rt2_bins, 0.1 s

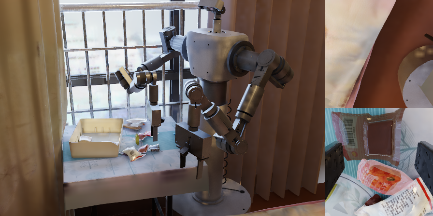R 367 -27 81, 0 0 -100, 40 91 0, 58. L 487 422 136, 2 -2 -100, 1 -100 2, 94. Camera 1296 1410 860, -53 -78 -34, -83 56 0

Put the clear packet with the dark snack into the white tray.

0 128 128 129 128 128 128 103 128 128 128 128 128 128 0
